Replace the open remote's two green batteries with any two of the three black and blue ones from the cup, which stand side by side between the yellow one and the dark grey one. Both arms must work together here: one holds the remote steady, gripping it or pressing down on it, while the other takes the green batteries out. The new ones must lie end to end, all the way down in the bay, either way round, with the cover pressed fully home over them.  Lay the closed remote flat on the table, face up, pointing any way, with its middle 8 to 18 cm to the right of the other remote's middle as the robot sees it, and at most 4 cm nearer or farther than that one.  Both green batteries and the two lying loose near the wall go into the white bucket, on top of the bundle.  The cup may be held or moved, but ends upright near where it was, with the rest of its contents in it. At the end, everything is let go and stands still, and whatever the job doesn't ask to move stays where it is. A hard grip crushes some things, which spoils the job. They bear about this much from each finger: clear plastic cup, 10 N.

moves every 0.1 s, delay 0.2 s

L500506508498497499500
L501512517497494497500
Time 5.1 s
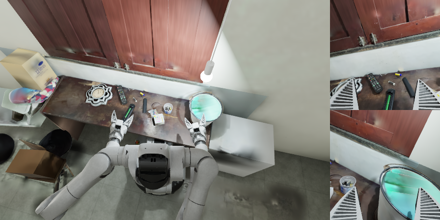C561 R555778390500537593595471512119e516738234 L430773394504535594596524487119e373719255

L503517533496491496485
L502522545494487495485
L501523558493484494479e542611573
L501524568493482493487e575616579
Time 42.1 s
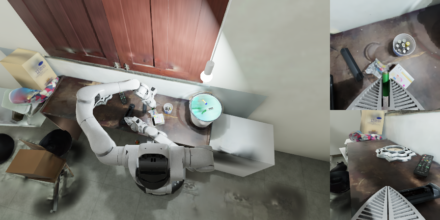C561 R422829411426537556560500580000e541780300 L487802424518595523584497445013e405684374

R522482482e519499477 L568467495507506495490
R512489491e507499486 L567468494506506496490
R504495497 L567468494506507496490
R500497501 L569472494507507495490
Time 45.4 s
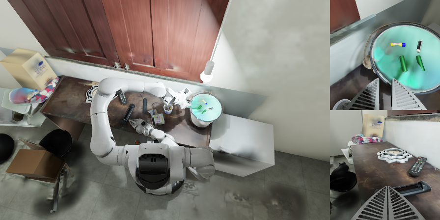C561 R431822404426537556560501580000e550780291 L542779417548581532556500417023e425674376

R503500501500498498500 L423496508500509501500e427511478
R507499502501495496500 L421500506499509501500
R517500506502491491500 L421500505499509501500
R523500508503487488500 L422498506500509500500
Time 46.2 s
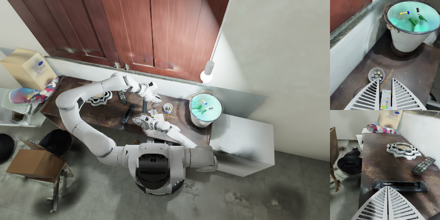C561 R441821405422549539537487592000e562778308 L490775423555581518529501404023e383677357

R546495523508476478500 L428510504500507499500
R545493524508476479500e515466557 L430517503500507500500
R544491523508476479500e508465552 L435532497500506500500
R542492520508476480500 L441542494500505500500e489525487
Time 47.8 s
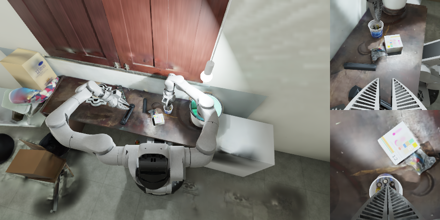C561 R510827438499600500407499538000e559730372 L431801421557582504507500400023e369693342

R498497502
hold
R499502499
R500502499
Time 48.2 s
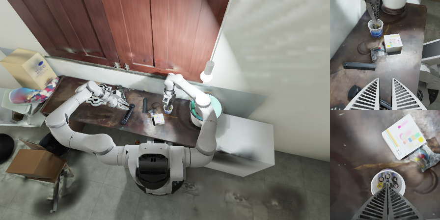C561 R510827439500600500407500536000e556728373 L430802421557582504507500400023e369693342

hold
hold
hold
hold
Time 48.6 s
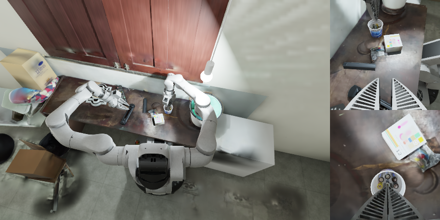C561 R511827439500600499407500537000e556728373 L431802421557582504507500400023e369693342

R499500500501498499500
R499501501502497499500
R500500502
R502500502e505494502
R503500502e504494502
R500497504
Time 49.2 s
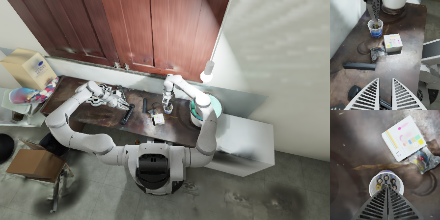C561 R510828438501600500406501534000e557728373 L430802421557582504507500400023e369693342

R499498502
hold
hold
hold
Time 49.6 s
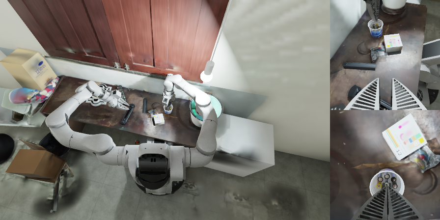C561 R510827439500600501406500534000e557727373 L430802421557582504507500400023e369693342

R499504496500501500509
R498507493
R498512490
R499517488e508497500
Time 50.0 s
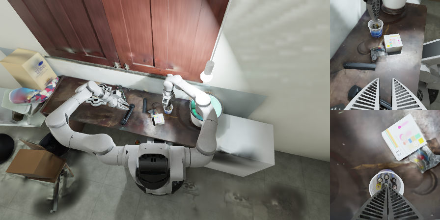C561 R509828438500600502406500535000e558727373 L430802421557582504507500400023e369693342

R500517490e506495501
R498510497
R497507499
R499507498
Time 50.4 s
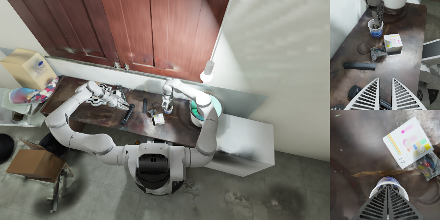C561 R509834435501600501406500535000e560727373 L430802421557582504507500400023e369693342

R501506499
R502506499e499494502
R502504501e498493503
R501498507
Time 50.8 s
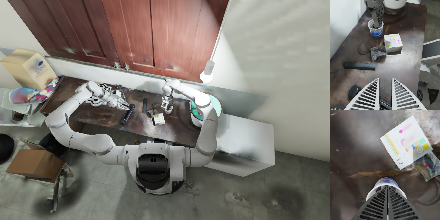C561 R508837434500600501406500535000e559727373 L430802421557582504507500400023e369693342

R502499506
R502500505
R502500504
R501501502
